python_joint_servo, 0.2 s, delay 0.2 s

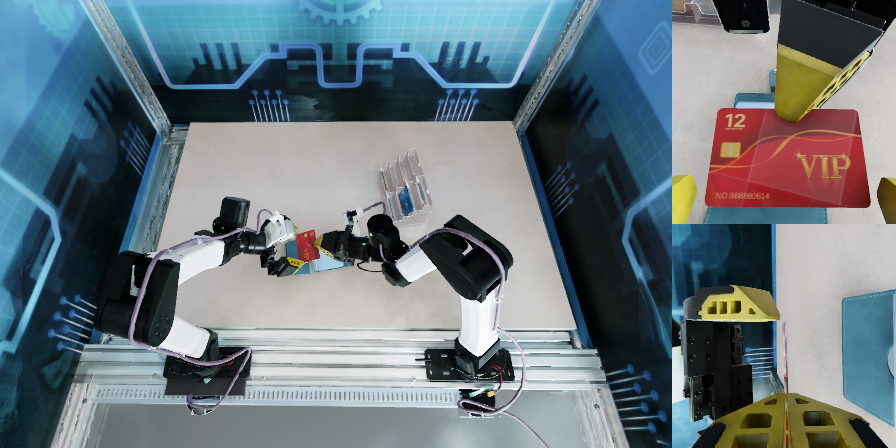R joints 39 111 37 58 -36 74, 275 52 92, 22 95 -23, 4 -24 -97, 0. L joints -14 85 35 -3 51 45, 269 107 91, 17 -83 -52, -98 -22 2, 93. Camera -159 -6 953, 50 1 -87, 1 -100 -1
right.servo_j([0.688, 1.945, 0.639, 1.014, -0.629, 1.297])
right.gripper.move(0.000)
left.servo_j([-0.242, 1.490, 0.615, -0.058, 0.884, 0.782])
left.gripper.move(0.093)

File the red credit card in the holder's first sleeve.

right.servo_j([0.691, 1.950, 0.637, 1.016, -0.625, 1.300])
left.servo_j([-0.252, 1.476, 0.589, -0.021, 0.866, 0.762])
